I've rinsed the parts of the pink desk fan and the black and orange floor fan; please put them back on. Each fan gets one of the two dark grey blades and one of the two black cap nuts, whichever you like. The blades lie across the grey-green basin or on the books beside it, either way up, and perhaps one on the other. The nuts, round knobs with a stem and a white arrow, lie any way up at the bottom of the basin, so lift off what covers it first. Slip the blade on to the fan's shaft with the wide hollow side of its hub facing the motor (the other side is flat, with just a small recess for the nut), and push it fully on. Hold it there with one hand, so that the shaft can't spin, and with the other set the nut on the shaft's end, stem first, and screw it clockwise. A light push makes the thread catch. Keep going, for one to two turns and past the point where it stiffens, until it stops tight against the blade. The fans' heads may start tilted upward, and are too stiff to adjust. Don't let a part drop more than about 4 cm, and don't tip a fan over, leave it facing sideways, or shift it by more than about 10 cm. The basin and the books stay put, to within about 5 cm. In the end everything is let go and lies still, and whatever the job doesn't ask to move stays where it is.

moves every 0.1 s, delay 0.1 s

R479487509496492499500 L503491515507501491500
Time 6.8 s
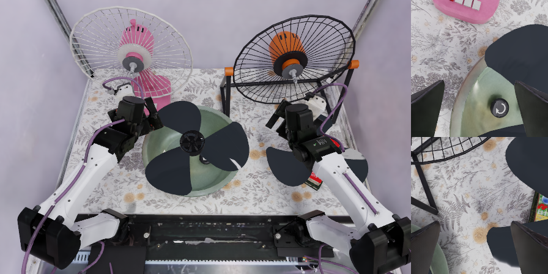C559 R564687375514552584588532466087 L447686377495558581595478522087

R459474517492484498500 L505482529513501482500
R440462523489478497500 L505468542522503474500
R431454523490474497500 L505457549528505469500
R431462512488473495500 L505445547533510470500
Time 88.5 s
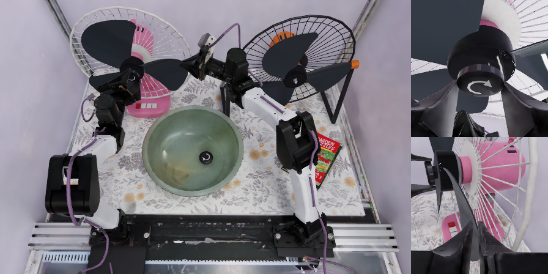C559 R477662419407489535536487592009 L433670414501500600463407501052

R497499499 L499500502500499500460
R497499499 L498500506500499523490
R497499499 L498500506501499545490
R497499499 L499500507501499565490
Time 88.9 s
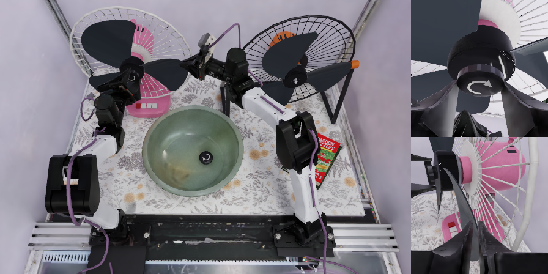C559 R477662419407489535536487592009 L433670414501499600471404500052

R497499499 L501500505500499576490
R497499499 L500500503499498581490
R497499498 L499500502499498584490
R497499499 L499500500500498586490
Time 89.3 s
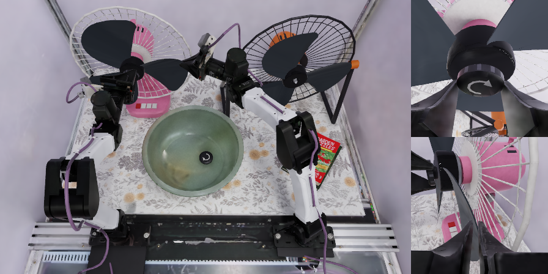C559 R477662419407489535536487592009 L434670414502498600535406498052

R497499499 L499499500500497586490
R497499499 L498499499500498586490
R497499499 L498499500500498587490
R497499499 L499499500499498586490
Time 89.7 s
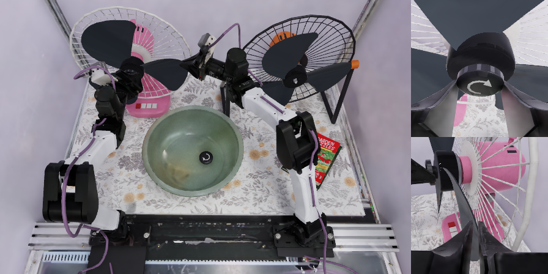C559 R477662419407489535536487592009 L435670415502498600591458498052

R497499499 L499499500499498587490
R497499499 L499499502498499586490
R497499499 L499499503498499586490
R497499499 L499499505499499585490
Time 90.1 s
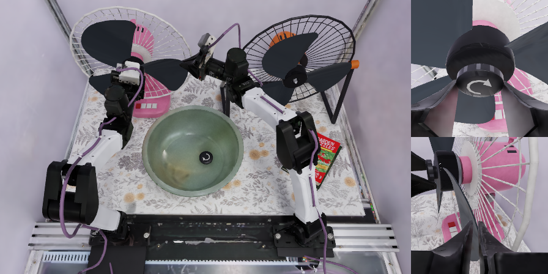C559 R477662419407489535536487592009 L435670415502499600593536498052

R497499499 L500499505499499585490
R497499499 L500500505500499584490
R497499499 L500500504500500585490
R497499499 L500500502501500585490
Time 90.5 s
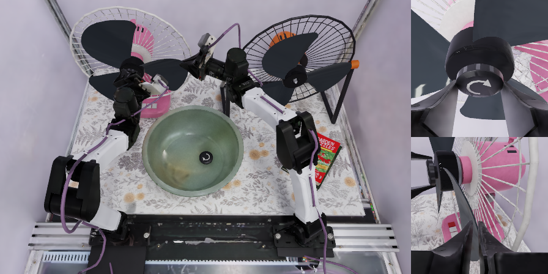C559 R477662419407489535536487592009 L435671415502502600540592498052

R497499499 L502500501500500586490
R497499499 L503500501500500563490
R497499499 L503500501499500540490
R497499499 L503501501499501520490
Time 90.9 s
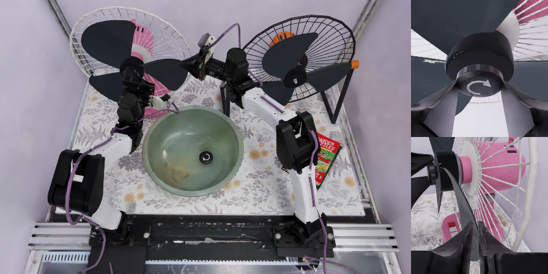C559 R477662419407489535536487592009 L434671415501502600470595499052

R497499499 L503501501499501509490
R497499499 L500500500500500500490
R497499499 L500500500500500500490
R497499499
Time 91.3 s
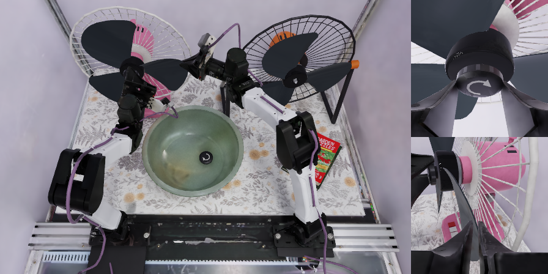C559 R477662419407489535536487592009 L434671415500502600459591498052

R497499499
R497499499
R497499499
R497499499
R497499499
R497499499
R497499499
R497499499
R497499499
R497499499 L500500500500500499527
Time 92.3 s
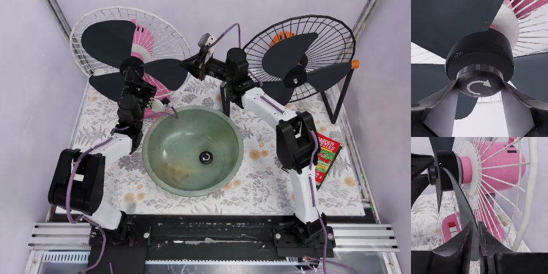C559 R477662419407489535536487592009 L434671415500502600459591498052

R497499499 L500500500500500499527
R497499499 L500500500500500499526
R497499499
R497499499
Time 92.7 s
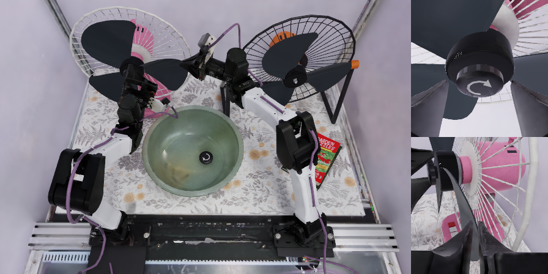C559 R477662419407489535536487592009 L434671415500502600459591498078

R497499499
R497499499
R497499499 L507499498500501477500
R497499499 L515498497499501455500
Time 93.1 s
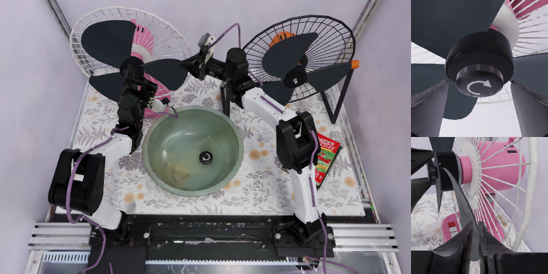C559 R477662419407489535536487592009 L434672415500502600461592498078

R497499499 L512496497499501436500
R497499499 L510489497499500426500
R497499499 L500482497501498420500
R497499499 L496482496500497417500
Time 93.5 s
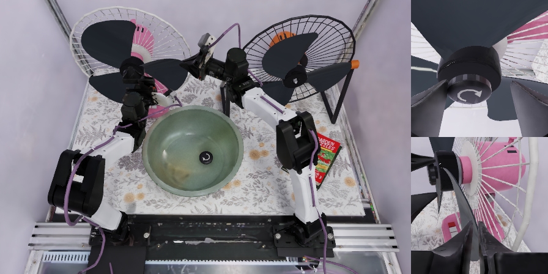C559 R477662419407489535536487592009 L439674415504505600513599495078

R497499499 L495486497500498416500
R497499499 L495489498499499416500
R497499499 L496489498499500416500
R497499499 L499488497500500415500
